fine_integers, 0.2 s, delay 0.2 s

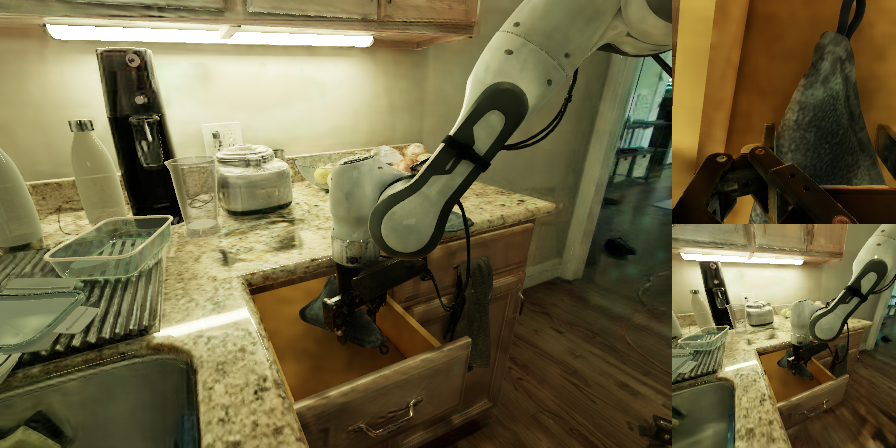R 534 374 -129, -1 0 -100, -5 100 0, 73. Camera 104 699 314, 78 -51 -36, -56 -83 -3
53363,37399,-12911,845,-31307,-35,7290

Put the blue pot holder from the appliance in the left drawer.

55254,37836,-15489,-510,-31193,-13,8728
